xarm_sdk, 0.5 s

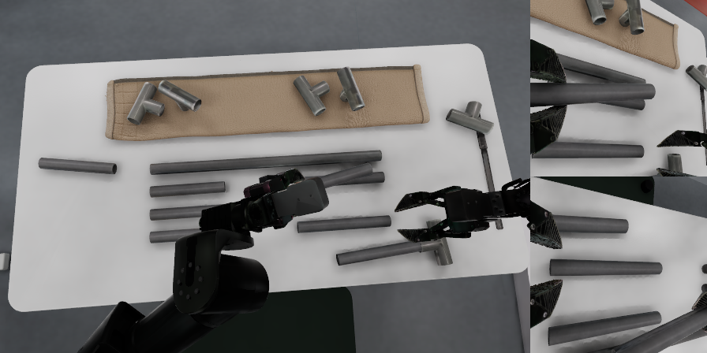R 390 -276 78, -3 54 -84, 100 6 0, 38. L 455 -60 121, 33 -54 -77, -94 -29 -20, 27. Camera 318 39 842, 22 -3 -97, -2 -100 3
right.set_servo_cartesian([390.4, -275.8, 77.6, 179.9, -33.0, 93.7])
right.set_gripper_position(344)
left.set_servo_cartesian([454.5, -60.4, 120.9, -165.3, -37.1, -82.0])
left.set_gripper_position(241)

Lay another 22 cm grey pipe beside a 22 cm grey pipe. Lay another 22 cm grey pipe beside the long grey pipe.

right.set_servo_cartesian([390.4, -354.0, 81.2, 180.1, -32.8, 93.3])
right.set_gripper_position(348)
left.set_servo_cartesian([442.4, -125.1, 90.0, -162.6, -38.3, -94.8])
left.set_gripper_position(0)
